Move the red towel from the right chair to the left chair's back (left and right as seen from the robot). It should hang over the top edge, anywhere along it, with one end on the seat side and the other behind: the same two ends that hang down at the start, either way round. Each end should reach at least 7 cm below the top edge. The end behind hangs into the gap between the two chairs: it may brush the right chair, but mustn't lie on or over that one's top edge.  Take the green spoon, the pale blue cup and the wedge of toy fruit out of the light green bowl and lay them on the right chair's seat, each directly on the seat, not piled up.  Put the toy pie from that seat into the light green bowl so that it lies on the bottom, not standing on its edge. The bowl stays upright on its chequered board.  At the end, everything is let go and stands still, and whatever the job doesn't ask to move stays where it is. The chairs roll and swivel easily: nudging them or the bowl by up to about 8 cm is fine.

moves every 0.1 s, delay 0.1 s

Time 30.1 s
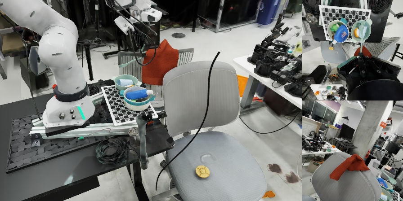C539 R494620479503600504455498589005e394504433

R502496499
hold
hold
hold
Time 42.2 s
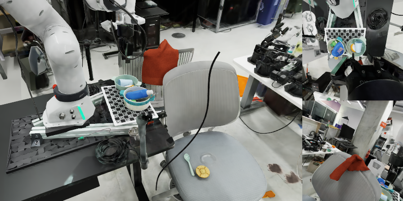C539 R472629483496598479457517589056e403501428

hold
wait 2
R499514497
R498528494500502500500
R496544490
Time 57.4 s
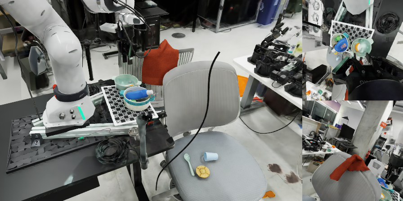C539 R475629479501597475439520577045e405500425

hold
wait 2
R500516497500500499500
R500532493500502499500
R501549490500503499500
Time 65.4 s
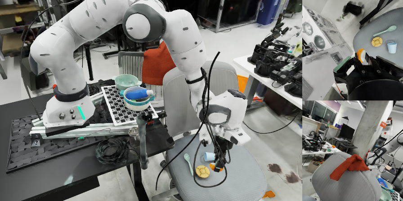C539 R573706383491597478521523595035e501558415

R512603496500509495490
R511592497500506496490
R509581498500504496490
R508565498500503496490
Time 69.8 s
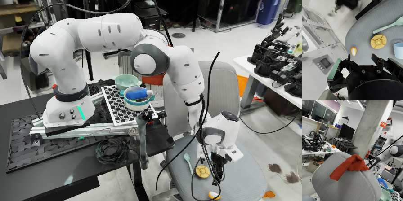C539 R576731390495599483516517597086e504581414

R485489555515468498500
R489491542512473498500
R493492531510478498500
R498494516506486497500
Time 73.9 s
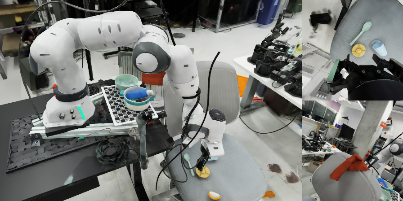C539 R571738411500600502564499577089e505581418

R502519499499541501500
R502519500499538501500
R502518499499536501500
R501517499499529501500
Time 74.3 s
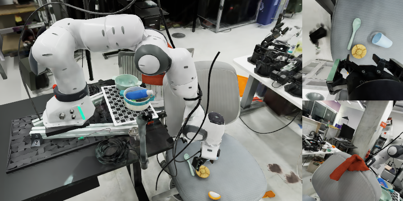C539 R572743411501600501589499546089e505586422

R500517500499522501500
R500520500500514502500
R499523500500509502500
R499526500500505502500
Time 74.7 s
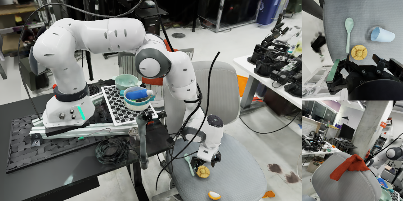C539 R572748411502600500596498527089e505592424

R499528500500504502500
R499522500500503502500
R499514500500503502500
R499507500500502502460
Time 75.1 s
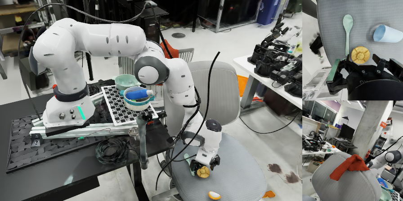C539 R572753411502600500597498526089e503598424

R499503500500502503460
R499501500500502503460
R498501500500503503460
R498502500500502502460
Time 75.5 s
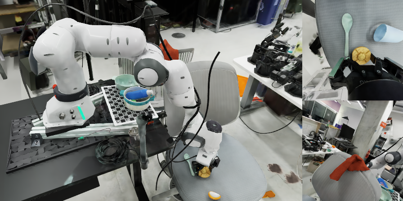C539 R572754411502600500597498525070e503600424

R497502500500501501460
R498502500500500501460
R498502500
R498502500
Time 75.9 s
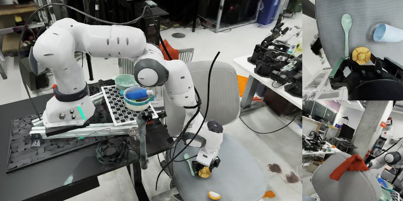C539 R572754411500600500597499523070e503600424

R498502500
R498502500
R498491500
R498480500
R497468500
R497457500
R496447501
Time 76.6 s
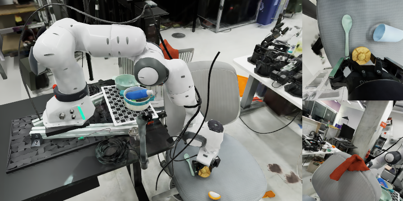C539 R572752411500600500597500523070e504596424

R493442501
R489442502
R485445502
R485458502
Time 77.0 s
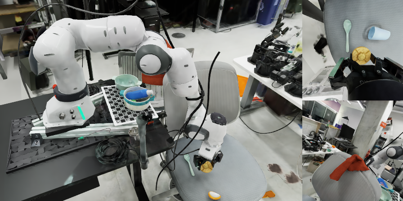C539 R573741411500600500597500523070e505587424

R486470502
R489479502
R493485501
R496487501
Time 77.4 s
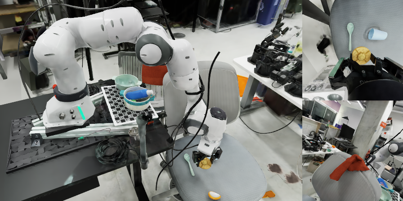C539 R570736411498600500597502522070e506579424

R498487501
R497488502
R495491502
R495495502
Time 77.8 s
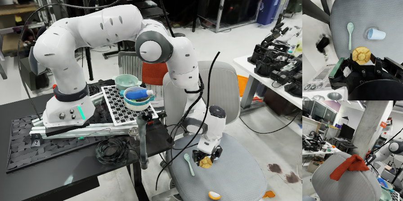C539 R570733411500600499597500524070e506577425

R496499502
R498502502
R500503501
R502503501
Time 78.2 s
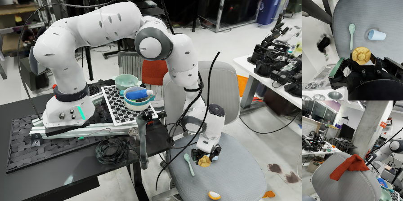C539 R569732411500600500597500524070e506574425

R503503500
R503503499
R503503499
R503502499
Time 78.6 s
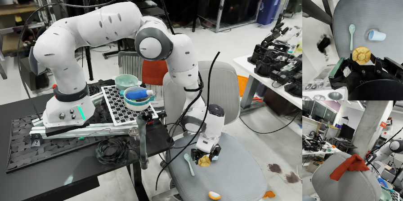C539 R569732412500600500597500524070e506574425

R503502499
R503503499
R502503499
R501503499
R500503500
hold
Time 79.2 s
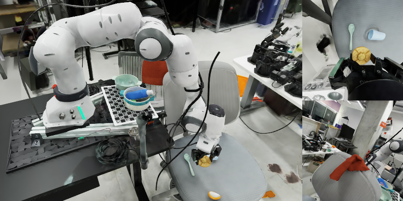C539 R569732411500600500597500524070e506575425

hold
hold
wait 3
R500483500500497500490
R500468500500493501490
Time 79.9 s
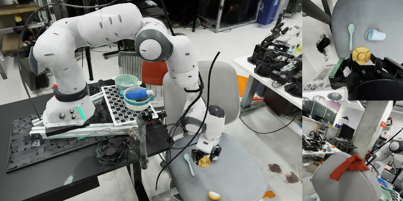C539 R569732412500600500597500524070e505574424

R499440500500487501490
R495417500500482503490
R489399501500479504490
R484391501500478506490
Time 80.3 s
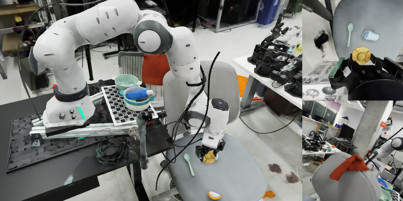C539 R574720411502600500593498536070e504566424

R478389501499477506490
R474391501499477506490
R469395505499476506490
R465398508499476505490
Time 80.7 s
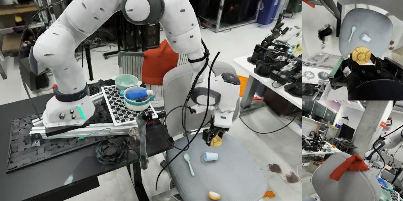C539 R575690412500600501582500557070e496542424

R460402515498475505490
R455404521498475505490
R449409530498475505490
R444413535498475504490
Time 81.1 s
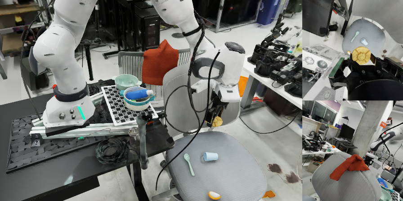C539 R570662416497600500565502576070e482523425

R439420540498476504490
R435425543498476503490
R431433545498476503490
R428438546498476503490
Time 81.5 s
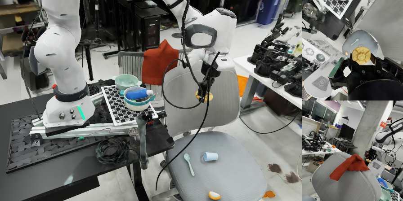C539 R557639430494600500544503590070e464508428

R424447546497476502490
R421453546497476502490
R417463546497476501490
R415471545498476501490
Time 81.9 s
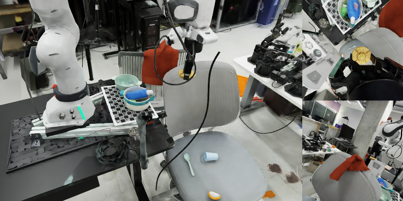C539 R539624447492600498519504598070e443500431

R413482544498476501490
R412490544499477501490
R412499543499477501490
R413506542500478501490
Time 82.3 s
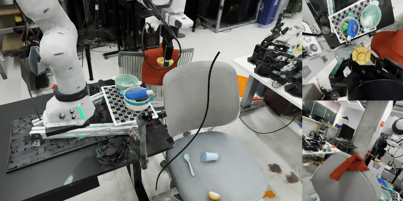C539 R516620463491599494493505600070e424498431

R418510538500479501490
R423512534500481500490
R437510526500484499490
R451508520500488499490
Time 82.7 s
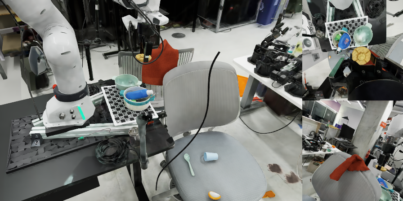C539 R492623477489599492470505595070e412499428

R471504510501493498490e483504484
R486501503501497498490
R495499499
R498499498
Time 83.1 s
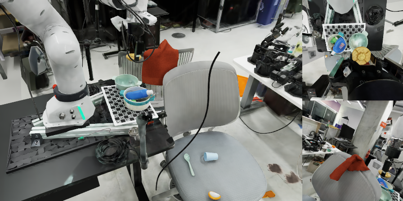C539 R483625481490599490461506592070e408499426

R499499497
R499499498
R499499498
R499499498
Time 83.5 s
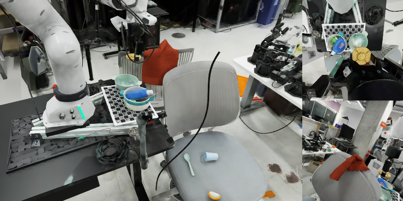C539 R482625481490599491462505592070e407500425

R499499498
hold
hold
hold
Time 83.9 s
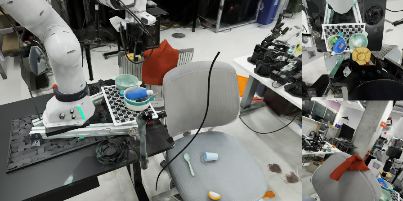C539 R482624480491599492462504592070e406500423

hold
hold
hold
hold
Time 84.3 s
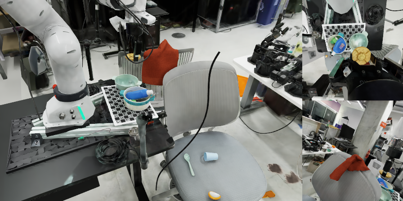C539 R482624480492599491463505593070e406500423

hold
R494515498
R488529496
R480545494
R475556493
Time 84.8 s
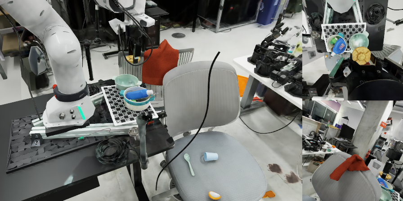C539 R481628479492599491462505593070e407500424

R477560494
R482560495
R487552498
R492544499501501503490
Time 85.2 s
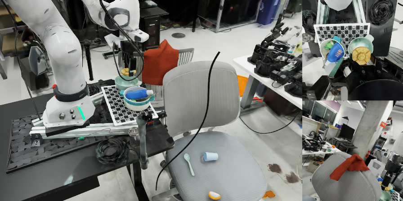C539 R475645476494599491462506592070e415498429

R496537500
R498533499
R499531499
R498530498
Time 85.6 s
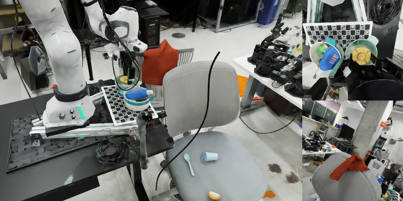C539 R473655476492599492462504592070e427498436

R498522499
R499514500
R500507501499500501514
R502503502499500501509
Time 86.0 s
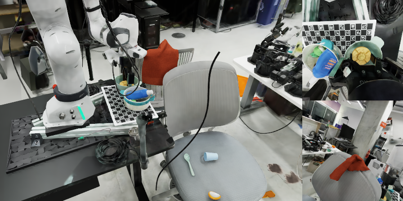C539 R472661475491599492462504592070e435499440

R503501502500500501509
R503501502
R502501501
hold
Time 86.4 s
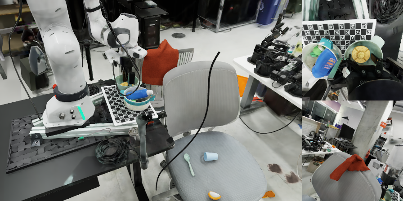C539 R473661476492599492462505592079e436500440

hold
hold
hold
hold
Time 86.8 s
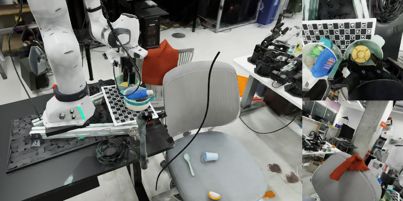C539 R473662476491599492462504593079e437500441

hold
hold
hold
hold
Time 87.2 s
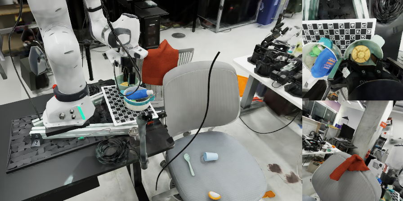C539 R473662476491599492462504592079e437500441

hold
R500489500
R501478501
R503465502
R505455504500500497500
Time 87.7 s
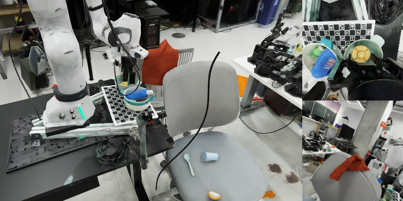C539 R472660476488599491462503593079e435499440

R506442505500500495500
R506433504500500495500
R506427503501500495500
R507423503502500496500
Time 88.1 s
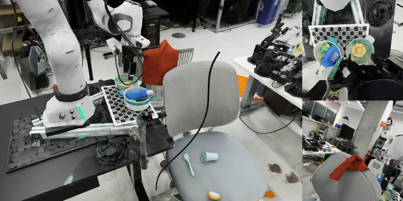C539 R474647478488599490462505593079e420498433

R505432502502500496500
R504443501502500496500
R501464500502500497500
R500480499
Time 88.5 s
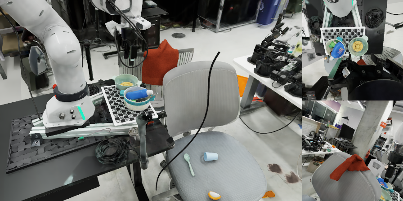C539 R476628479490599490462505592079e404500424

R499491498
R499496499
R499497499
R499497499
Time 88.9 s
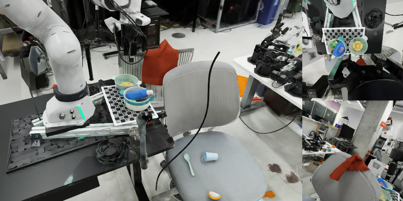C539 R476625479491599490462505592079e401501421

R499497499
R500498499
R500498498
R500500498
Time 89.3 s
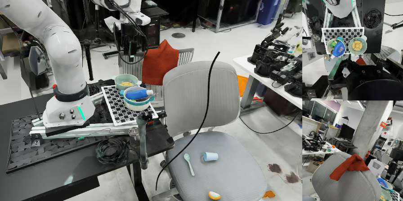C539 R476625480491599492462504592079e401502420

R500500498
hold
hold
hold
